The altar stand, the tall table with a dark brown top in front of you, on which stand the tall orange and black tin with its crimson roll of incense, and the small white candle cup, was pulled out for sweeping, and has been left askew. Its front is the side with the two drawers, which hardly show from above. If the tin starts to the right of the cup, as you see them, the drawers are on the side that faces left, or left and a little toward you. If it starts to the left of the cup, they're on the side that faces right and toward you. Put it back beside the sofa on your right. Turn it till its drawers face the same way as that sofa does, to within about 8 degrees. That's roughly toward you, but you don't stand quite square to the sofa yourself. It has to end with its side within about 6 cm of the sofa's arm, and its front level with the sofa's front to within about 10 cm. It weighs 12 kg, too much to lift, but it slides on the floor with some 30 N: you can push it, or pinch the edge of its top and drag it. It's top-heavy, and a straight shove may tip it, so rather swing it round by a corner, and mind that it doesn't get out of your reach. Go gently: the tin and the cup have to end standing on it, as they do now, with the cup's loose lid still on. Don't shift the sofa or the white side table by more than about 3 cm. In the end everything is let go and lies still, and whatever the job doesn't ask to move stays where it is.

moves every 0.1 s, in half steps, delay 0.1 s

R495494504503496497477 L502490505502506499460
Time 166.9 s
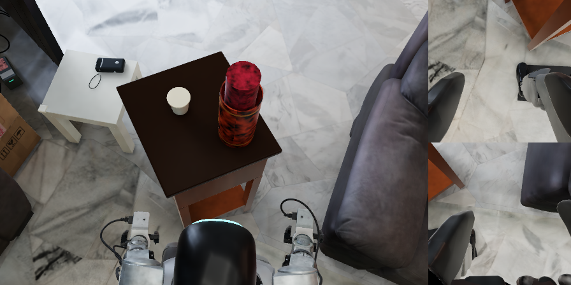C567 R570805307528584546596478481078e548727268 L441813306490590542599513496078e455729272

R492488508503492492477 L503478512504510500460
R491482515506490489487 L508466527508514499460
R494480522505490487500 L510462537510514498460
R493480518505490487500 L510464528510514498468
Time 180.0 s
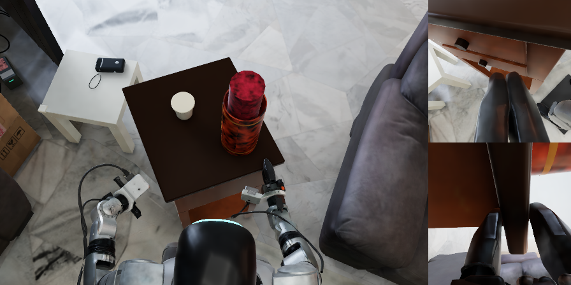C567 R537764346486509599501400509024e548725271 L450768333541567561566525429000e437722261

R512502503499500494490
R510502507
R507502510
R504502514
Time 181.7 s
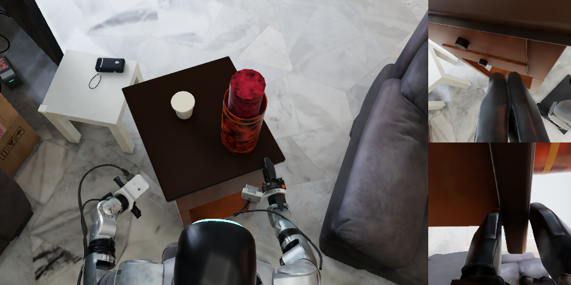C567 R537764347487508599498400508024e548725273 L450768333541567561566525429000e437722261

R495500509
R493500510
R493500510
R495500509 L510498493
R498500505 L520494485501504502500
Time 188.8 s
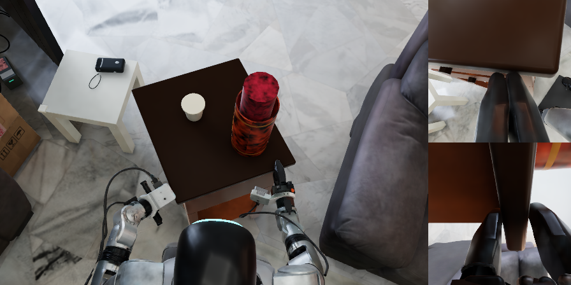C567 R545764345493509599498400509024e551725270 L469765327549566557552530420000e440723257

R542506486500512496490 L536470517513510490500
R546506484500514496490 L540468515513510490500
R549506483500516496490 L544466516516512491500
R555506480500516496490 L549464516516514491500
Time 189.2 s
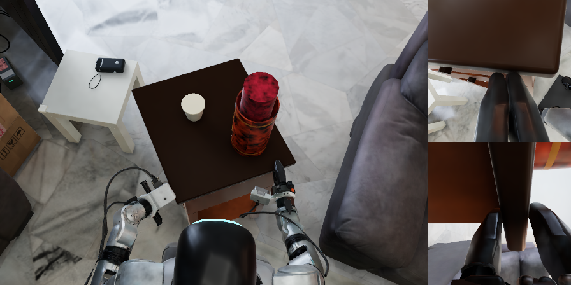C567 R545764345493510599498400510024e551725269 L469765327549566556552529420000e440724257

R560506478501518493490 L553462516518516492500
R566506477501520493490 L557462514518518492500
R570506476501522493490 L558464514518520492500
R574506474501524493490 L563464509518520492500
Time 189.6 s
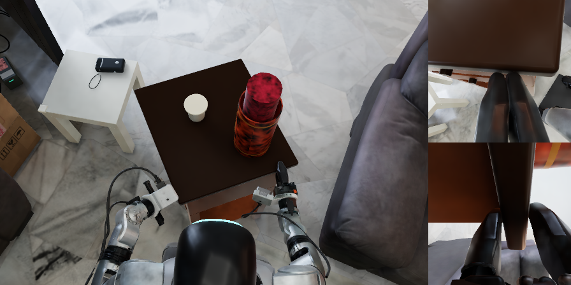C567 R547764344495510599498400510024e552725268 L471765327550566555549531418000e440724257

R580506473501526493490 L567462508521522493500
R584506472499526494490 L569462507521524493500
R584506472499526494490 L569464507519524494500
R583504470499528494490 L567464508519524494500
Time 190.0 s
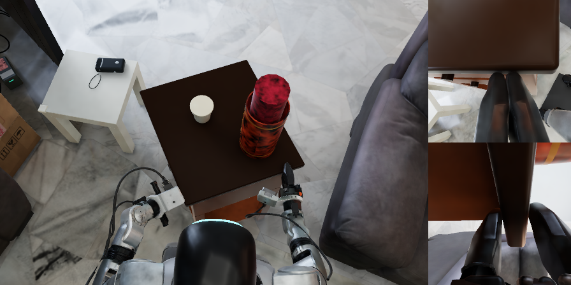C567 R552764343500510600499400510024e553725267 L476765326553566553542534416000e440724258

R583504470500528491490 L567464508519522494500
R583504470500524491490 L566464506519522494500
R583504470500522491490 L568464505518522492500
R582504468499520494490 L565464504518522492500
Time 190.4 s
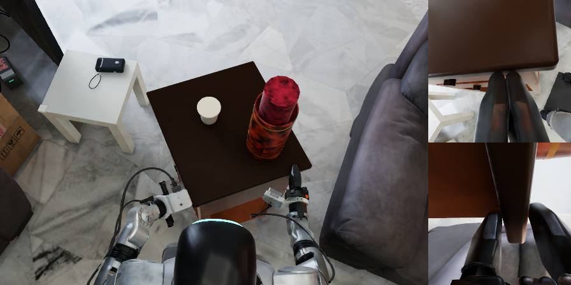C567 R558764341506510599499400510024e554725266 L481764325556566550534537414000e441724259

R584502467499518492490 L565466504519522494500
R583502465500516491490 L565464504519522494500
R583502465500516491490 L565466504519522494500
R583502465500516491490 L563466505518520492500
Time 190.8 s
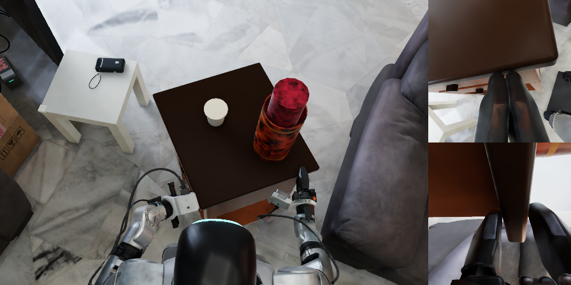C567 R563764340507510599500401510024e556724265 L486764323558566547526540412000e442725260

R583500465500516491490 L563466505518520492500
R581500466500516491490 L563466505518520492500
R581498466502516490490 L563466505519522494500
R578496468502516490490 L561464504518520492500
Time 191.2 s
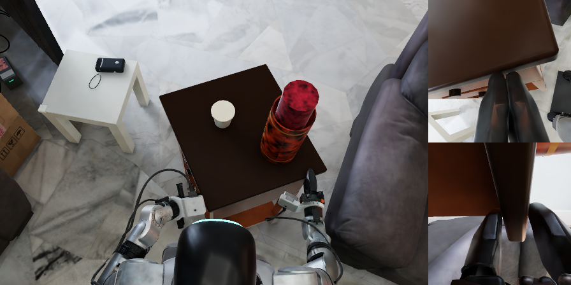C567 R568764338508510599500401510024e558723266 L491764322561566544518543412000e443726261

R575496467502516490490 L557466505517518490500
R569496467502516490490 L551466506517514490500
R565496469502516490490 L547466508516512491500
R549496476501512493490 L533476505512510493500
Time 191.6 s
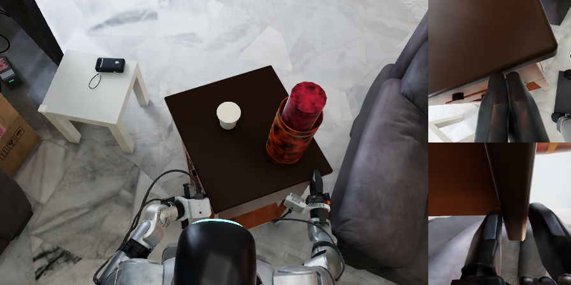C567 R572764337509510599500401510024e559722268 L495764321563565542512545412000e444726262

R532498484502508495490 L521484504507506495500
R524498489503506497490 L514490502505504498500
R516498493501506497490 L507496501502504499500
R509500496501504497490 L501502497501502502500
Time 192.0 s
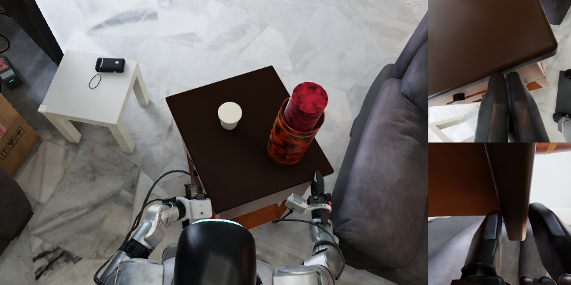C567 R573764337508510599500400510024e559721269 L495764321563565542512546412000e444726262

R502500499502502499490 L498508495499502503500
L500506496
R505500496
R505500491
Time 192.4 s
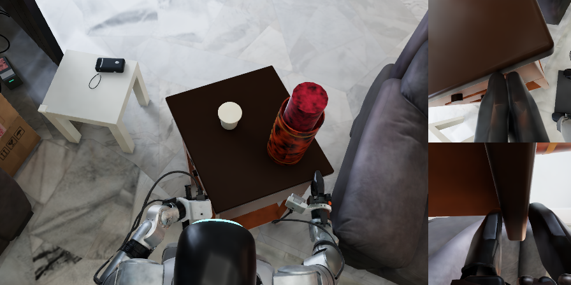C567 R573764337509509599500400509024e559721269 L496764321563566542511546412000e444726262

R504500494499502498514
R504500494500502500513
R506500493500502500510
R513506490
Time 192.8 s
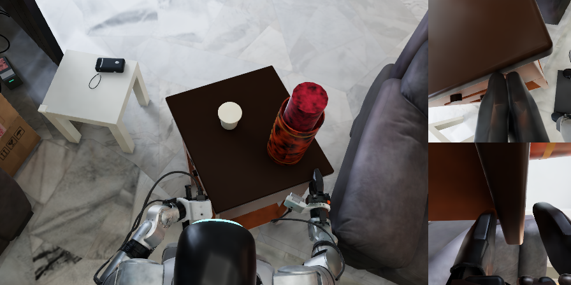C567 R572763338508509599501400509034e559722268 L496765320563566541511545411000e444726262

R513504490
R515504489498506496500
R511502484
R507498482
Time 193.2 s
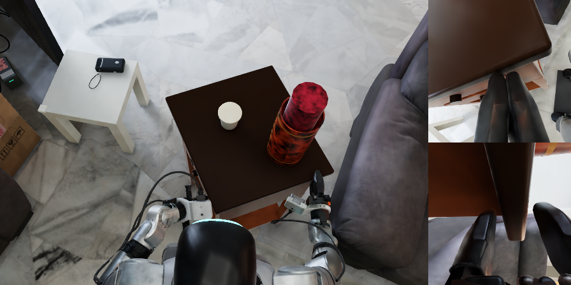C567 R573764336509510599500400510035e559722267 L496765320563566541510545411000e444726262

R503498483
R501496488
R501498488
R504498485
